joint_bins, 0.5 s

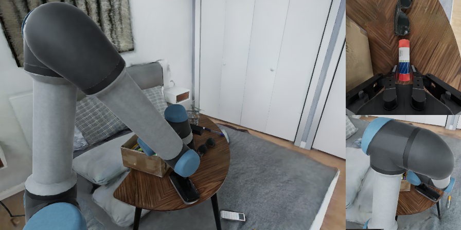R joints -198 -72 131 -167 -84 -17, 525 -3 29, 31 0 -95, 0 -100 0, 30. Camera -48 -365 599, 71 55 -45, 59 -81 -6

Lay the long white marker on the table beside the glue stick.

128 123 127 134 128 128 95
